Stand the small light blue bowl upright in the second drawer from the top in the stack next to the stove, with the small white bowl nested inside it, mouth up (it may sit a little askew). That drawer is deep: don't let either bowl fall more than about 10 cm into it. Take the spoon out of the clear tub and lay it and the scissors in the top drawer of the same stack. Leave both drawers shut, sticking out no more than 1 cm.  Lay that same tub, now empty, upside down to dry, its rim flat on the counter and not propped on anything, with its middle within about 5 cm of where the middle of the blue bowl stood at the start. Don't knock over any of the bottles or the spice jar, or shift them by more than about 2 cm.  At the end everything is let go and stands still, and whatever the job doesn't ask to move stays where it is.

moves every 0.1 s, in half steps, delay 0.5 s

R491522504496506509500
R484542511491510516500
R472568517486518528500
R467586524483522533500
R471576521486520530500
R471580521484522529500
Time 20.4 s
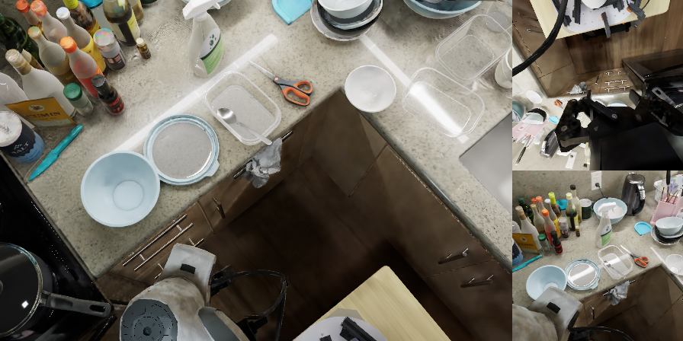C574 R475741262507598519413515454088e553664163

R465580522483522533500
R468568518486520530500
R468574518486520530500
R464580519485520532500
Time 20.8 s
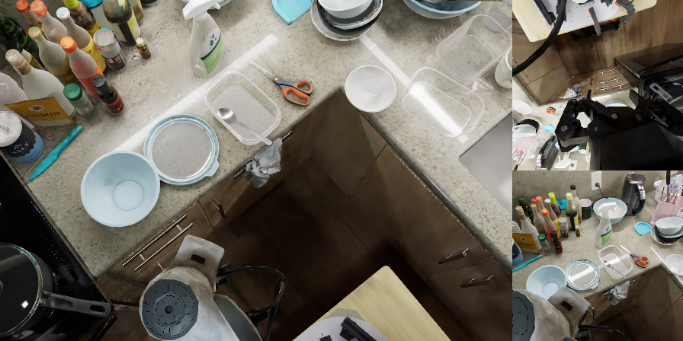C574 R472749264497599513409502459088e552662166

R468570516488516528500
R470576518486516528500
R469582520488518530500
R469576520488516528500
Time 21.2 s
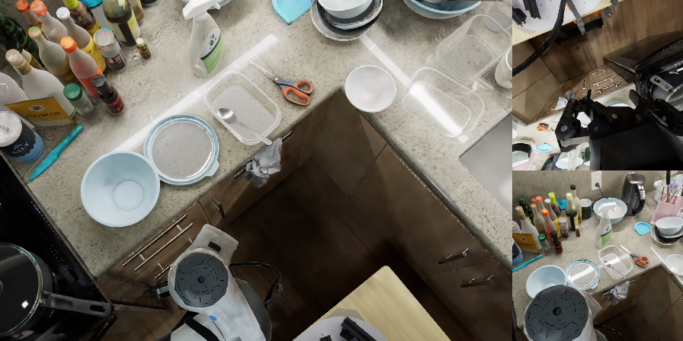C574 R468760267483598506406486470088e549658174

R473584523489518526500
R473590525489518524500
R474590527491520523500
R475594532492520521491
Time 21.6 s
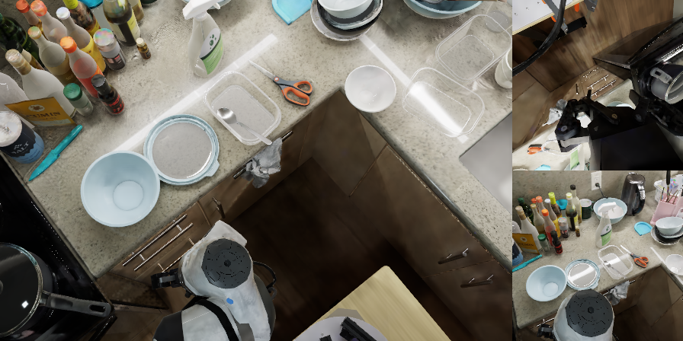C574 R463770269469595501407470481088e546654185

R474594538492520519491
R473596545494520519494
R480574541498514512500
R477576542498514512494
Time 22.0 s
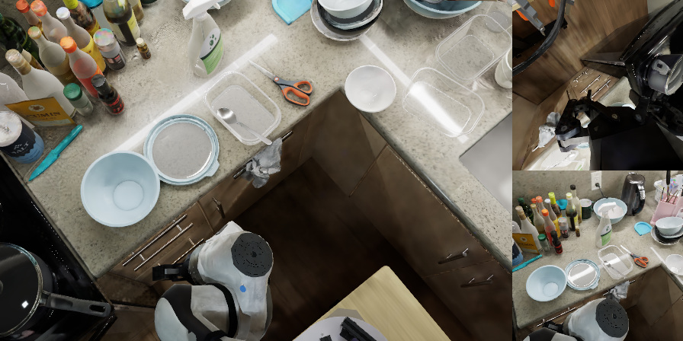C574 R458781271454589498412454493088e541651200

R474580540497516514494
R468588536494518517495
R479576533497514514500
R483584535498514512493
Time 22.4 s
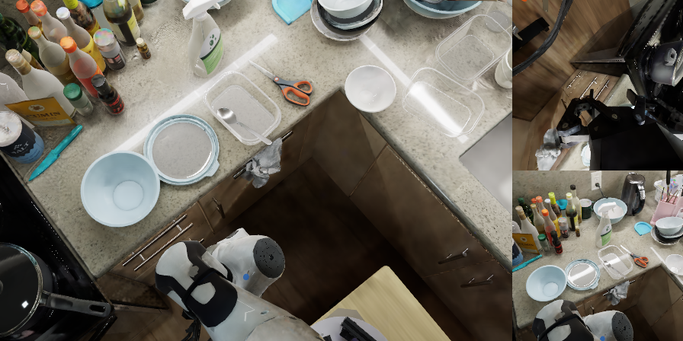C574 R455794273443582498418443507080e527651214

R482586537497516514493
R480592539497520516495
R485578534498516512500
R485584532498516512492e424570562
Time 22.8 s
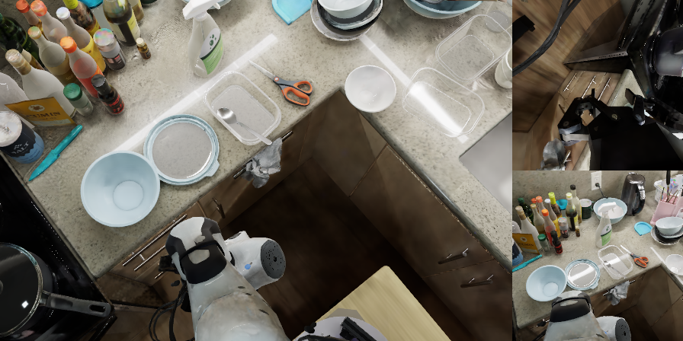C574 R451804275437577501424437516074e510655221

R482586531495518513492e430578565
R477592532496520518494
R484576527497516514500
R484582527498516512492
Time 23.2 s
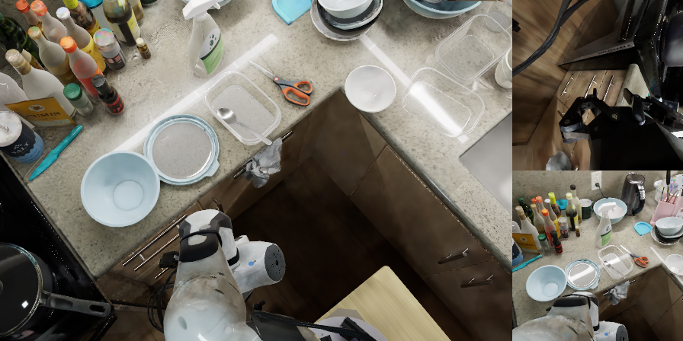C574 R449814278432573504429433523067e497662226

R482586527497518514492
R476592530497520516494
R483576525497516514500
R485582525497516514492
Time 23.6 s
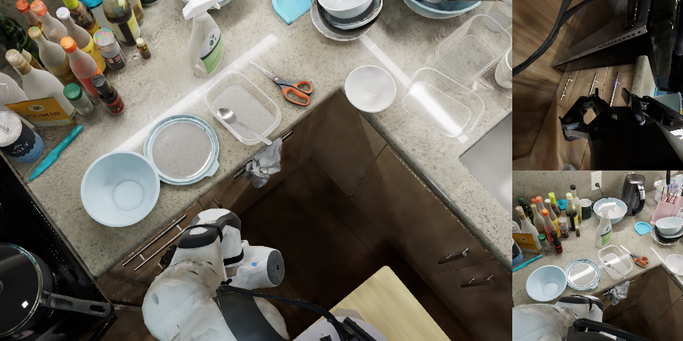C574 R446827281428569508437430532059e485673234

R482584529497520514492
R480590531497522516493
R483572525497518514500
R471572525498514512500
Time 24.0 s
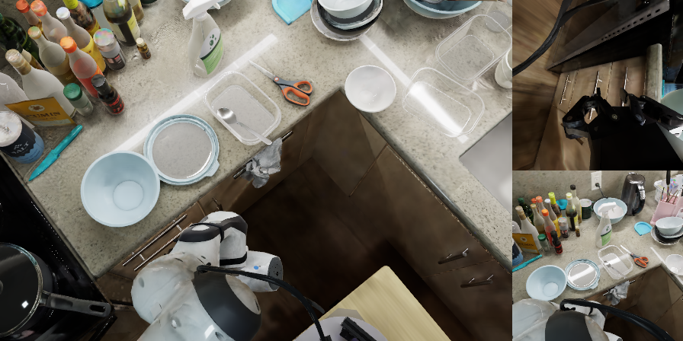C574 R444839283425565513444427540050e477684241

R460566529498512510500
R460548527498510508500e502552533
R454540524499506506500e505544527
R458534524499506504500
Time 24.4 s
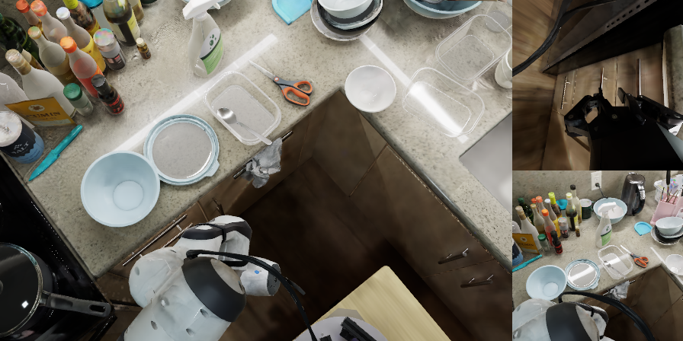C574 R441851286422561518452425546042e472696247

R462530527500506502500
R473524523
R478522518
R483520515498506498500
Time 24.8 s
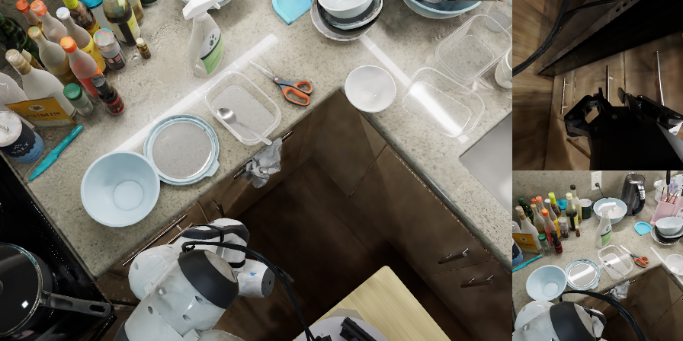C574 R436860288421558520457424548042e470707250

R485518515498506498500e513512519
R485516515498506498500e514510521
R485514515498506500500
R487514516
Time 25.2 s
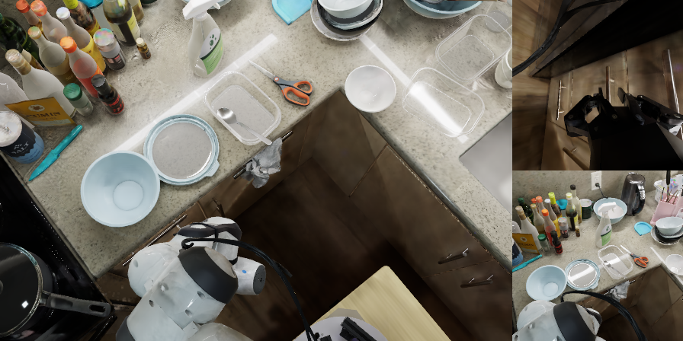C574 R431864290420556520458423548042e469711252

R489514514
R494512511
R496508509
R500506510
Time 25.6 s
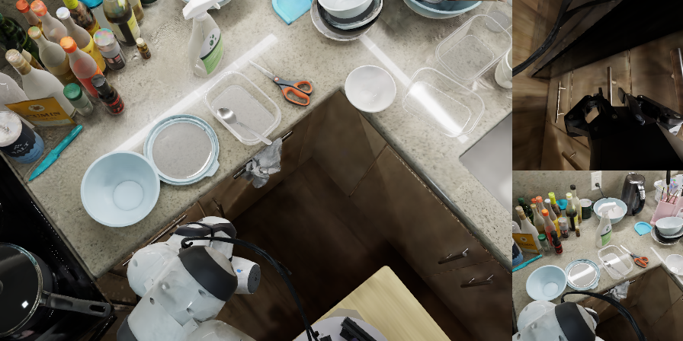C574 R428866290420556521458423548042e469713253

R502502509e515496515
R502502509
R502500509
R502498509
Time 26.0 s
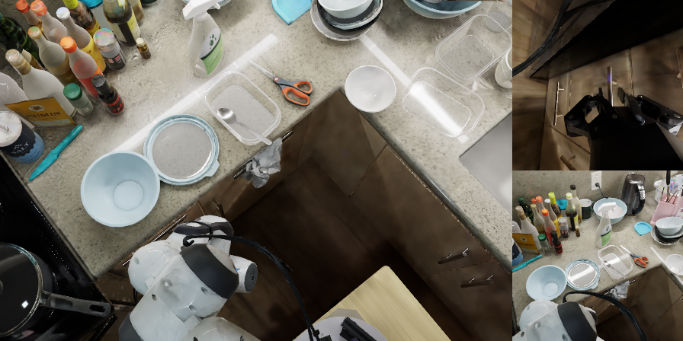C574 R426867291420556521459423549042e469715254

R503498507
R502496502
R498496500
R498496498
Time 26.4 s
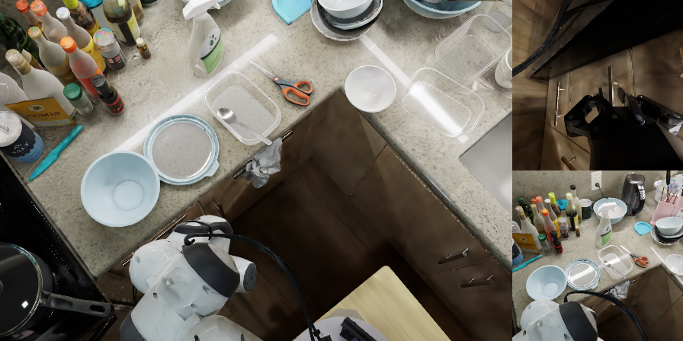C574 R426868291420556521459424550042e470715254

R498496498
R500496498
R500496500
R500496500
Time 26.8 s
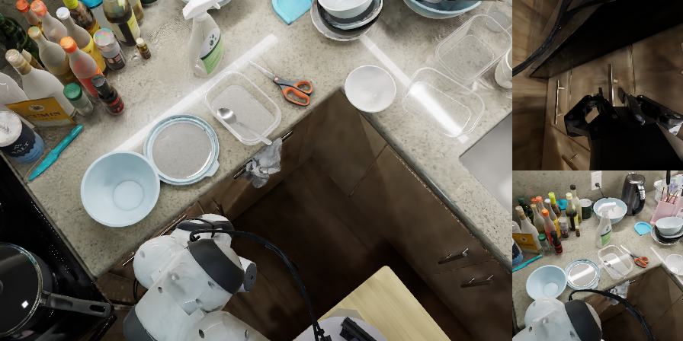C574 R426868293421557522459423550042e471715256

R500496498
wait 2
R503498496
R503498496
R503498496500500500460
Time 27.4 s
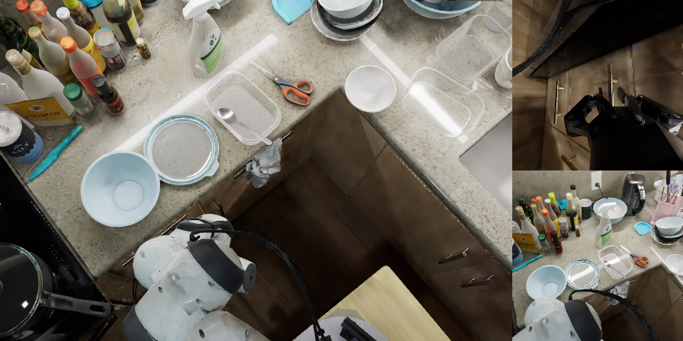C574 R426868293421557522459423550042e471715256

R500498498500500500460
R500498498500500500461
R498498500500500500471
R498500500500500500481
R500502498500500500488
R500502498500498500487
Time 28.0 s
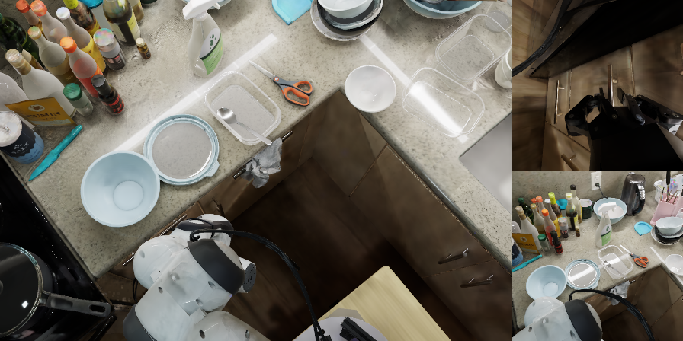C574 R426868292421557522459423550034e471715256

R500502498500498500487
hold
hold
hold
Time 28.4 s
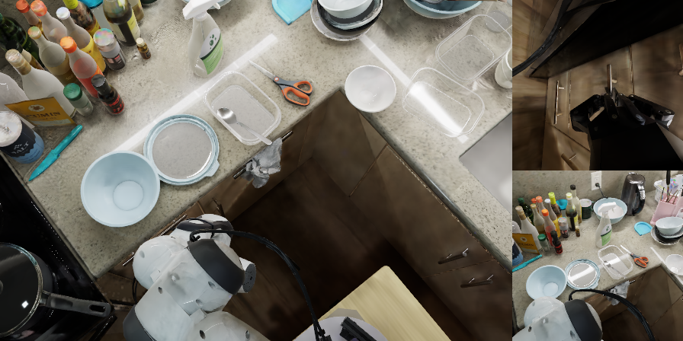C574 R426868293421557522459423550013e471714256

hold
R519502475493500495490
R538502451486500489490
R539502449486500489490
R555502429481500484490
R564502417475500481490
R574502407471500480490
R564502417475500483490e513464498
R566502413473500482490
R569504412471500480490
R572504406469500480490
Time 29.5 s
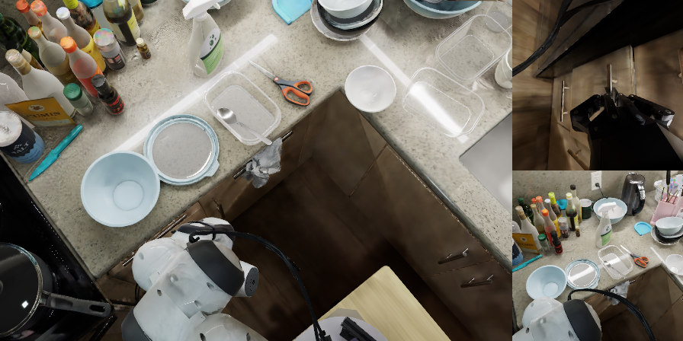C574 R429868289422559521457426551013e471713255

R561504418475500483490
R564504415475502483514
R567504411473502482500
R572504406471502482500
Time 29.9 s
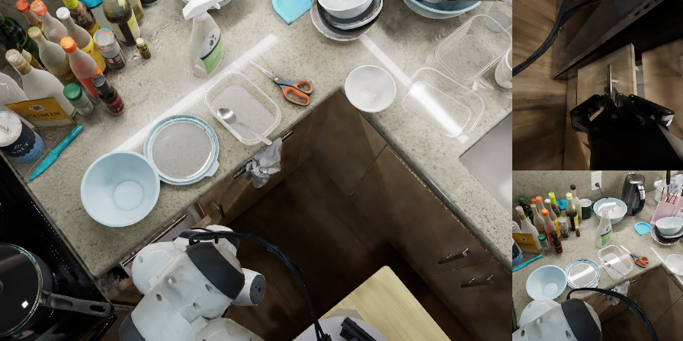C574 R438868278428568515451435558013e472708253

R558500422476500485494
R559498420476500485492
R564500413473500482495
R572506404471500480500
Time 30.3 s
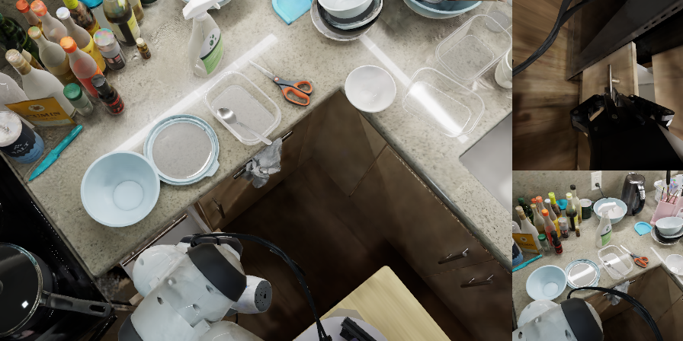C574 R446868269433574509446444563017e472704252

R558504422475502483500
R559504418475502483500
R562506416475502483500
R548506432478500485500
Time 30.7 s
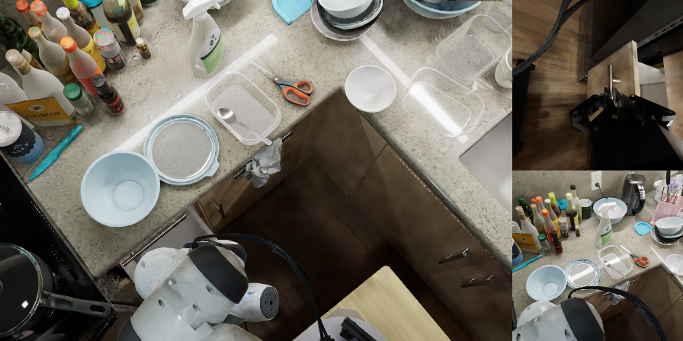C574 R453867259438579502443453568018e473701252

R537506446482500488500
R524502462485500491500
R515498475489502494500
R514466482489502492500
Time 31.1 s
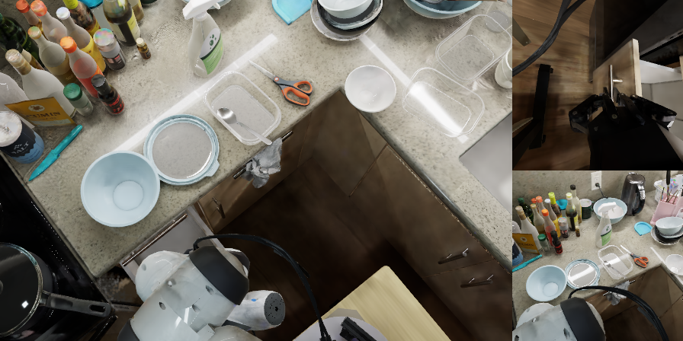C574 R461867251444583496440463571019e473700251

R517434487489504492500
R525388497490504488507
R529352506490506488507
R535340540495512487505
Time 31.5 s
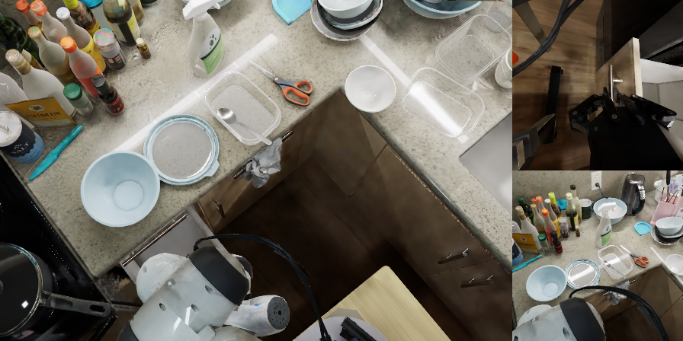C574 R466867244448585491438470573019e474698250

R538340575498518489500
R525382570501516494500
R534390584503520496500
R545396591501522494500
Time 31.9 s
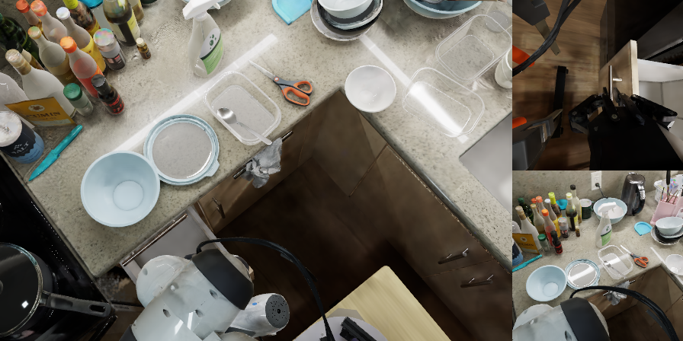C574 R470861242453588487437477574024e477692248

R555392603500522490500
R556382615502524488500
R556374619504526489500
R556370617504526489500
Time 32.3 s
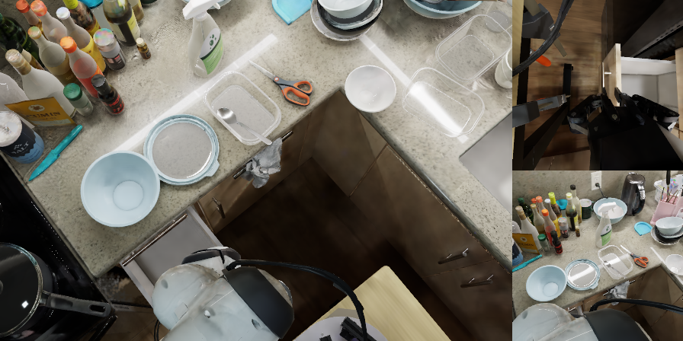C574 R476842249460591488438482577026e489673240

R557370613506528491500
R559372612506528489500
R565376613508530489500
R571382616508534489500
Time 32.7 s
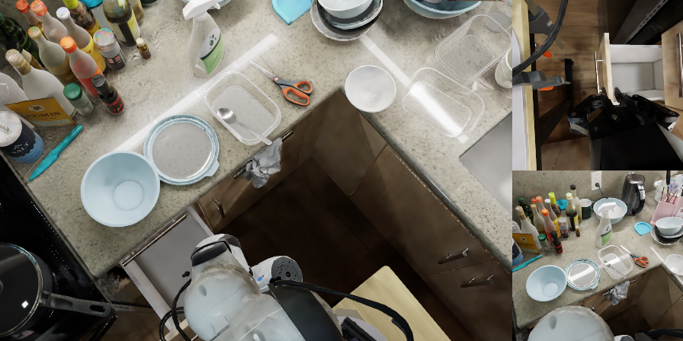C574 R485830262466594490443488581026e502663234

R567400605508534491500
R561418592507534493500
R556432585505532493500
R544450566503524495500
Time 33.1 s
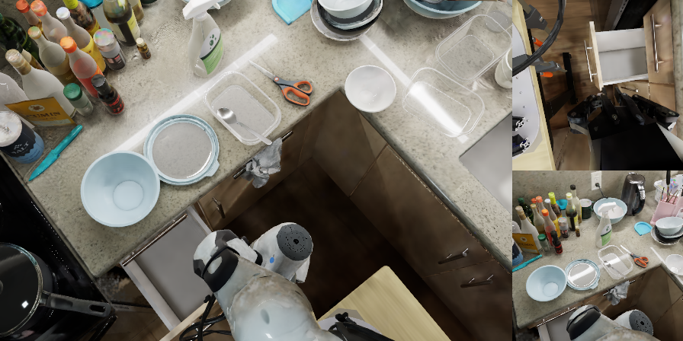C574 R493813279473596495450491586026e518654223

R545456570503526495500
R550458575505528495500
R556454585505532493500
R549460573505526493500
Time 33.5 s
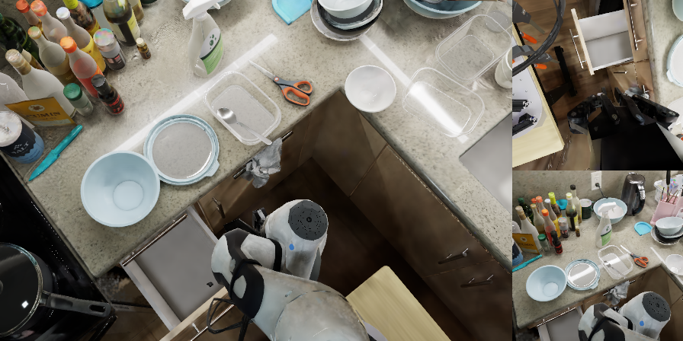C574 R503800293478597504462488592026e528651214

R552462576507528493506
R556464578508530491506
R564464588510534492500
R552472576508528491500
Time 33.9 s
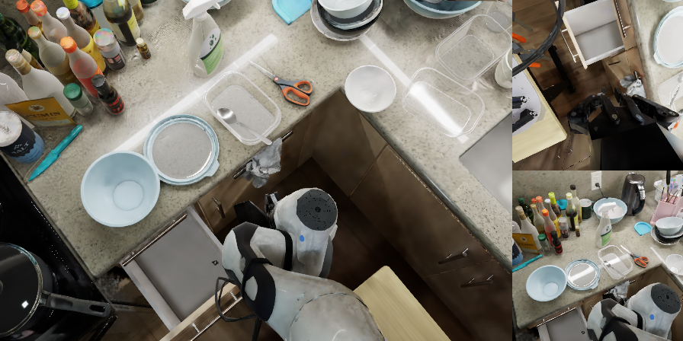C574 R509795301481598510473485595026e530651212

R556474578510530492500
R558476585510532490500
R567474595513536488500
R555482580508528489500
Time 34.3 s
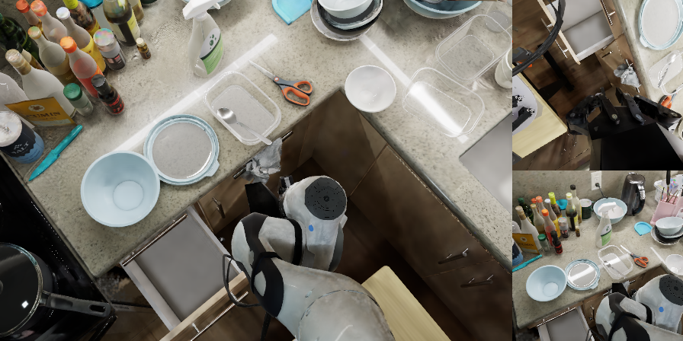C574 R516790310485598515485482597032e531651212

R557482583510528490505
R560480588510530490505
R568476597512534490500
R555482580510528492500
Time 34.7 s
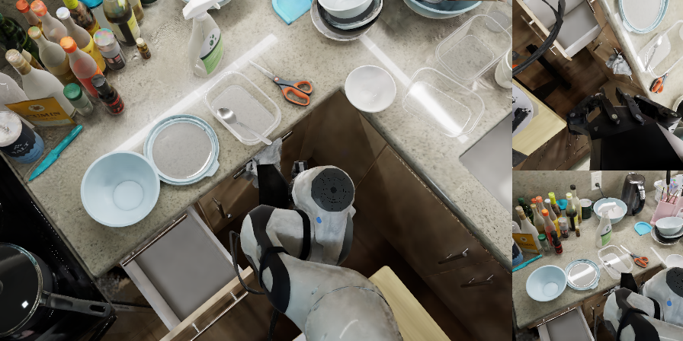C574 R522785318491597522497478597032e531651213

R559486583510528492500
R562490588510530492500
R572488600512534490500
R564492588510528492500
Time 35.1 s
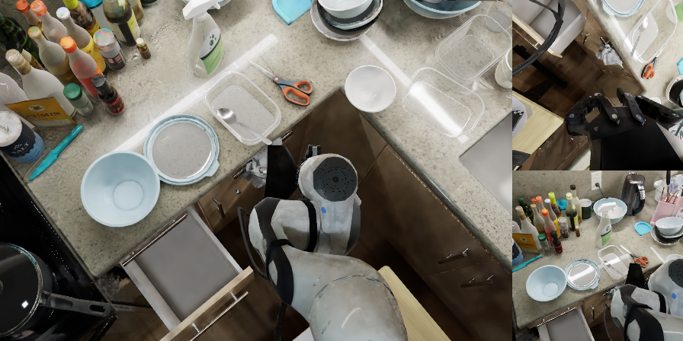C574 R529781327497596527509473596038e530652216

R567502591508526491500
R571510594508526491500
R577514603510528492500
R567516591508522491500
